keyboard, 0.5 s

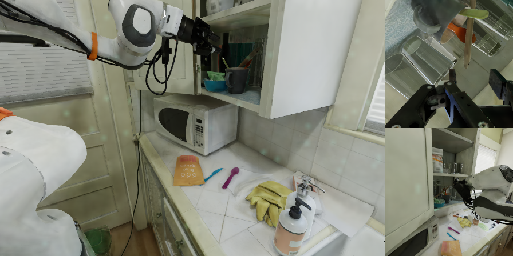R 87 -22 719, 86 34 37, 0 -74 67, 44. Camera 530, -1 38 93, 100 2 0

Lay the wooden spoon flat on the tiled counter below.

> d7 r5 w7 i2 e2 l2 x1
